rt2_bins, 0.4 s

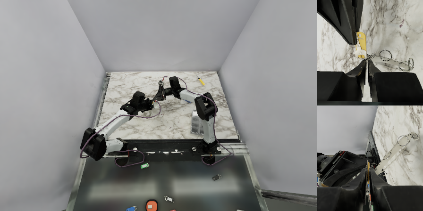R 342 76 155, -12 97 -21, 19 -18 -97, 3. L 297 115 147, 52 -57 -64, -85 -24 -48, 2. Camera -169 50 952, 50 -1 -87, -1 -100 0

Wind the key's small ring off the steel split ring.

0 127 115 146 128 128 115 255 130 118 145 108 139 117 255
